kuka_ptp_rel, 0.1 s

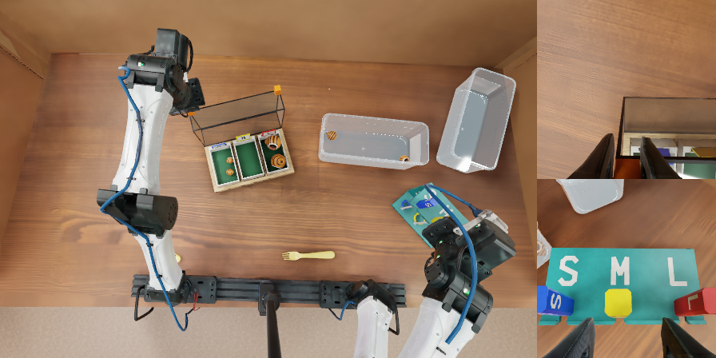R joints -35 49 47 -46 10 8, 189 -421 212, 42 -53 -74, -75 -66 4, 39. L joints -5 131 138 -82 -6 -20, 491 231 188, 25 8 -96, 29 -96 -1, 16. Camera 156 9 862, 20 0 -98, 4 -100 0

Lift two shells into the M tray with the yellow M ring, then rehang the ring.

R: PTP_REL {A1 -0.50, A2 2.32, A3 1.93, A4 -2.04, A5 -0.78, A6 -0.18}
R: GRIP(37.5)
L: PTP_REL {A1 0.07, A2 -0.02, A3 -0.03, A4 0.02, A5 0.02, A6 0.07}
L: GRIP(10.8)
